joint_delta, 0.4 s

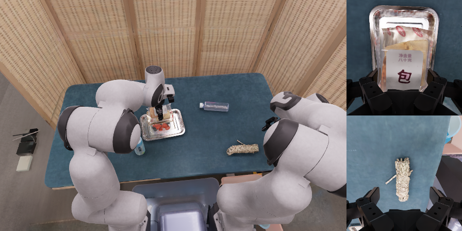R joints -11 -4 -26 -145 16 127 -8, 341 -448 151, -3 34 -94, -100 -8 0, 85. L joints -5 12 -10 -128 2 138 16, 518 102 137, -3 0 -100, -98 -21 3, 75. Camera -139 25 1130, 54 0 -84, -2 -100 -1

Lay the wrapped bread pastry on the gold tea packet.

R500500500500500500500501 L500499502485508529500510
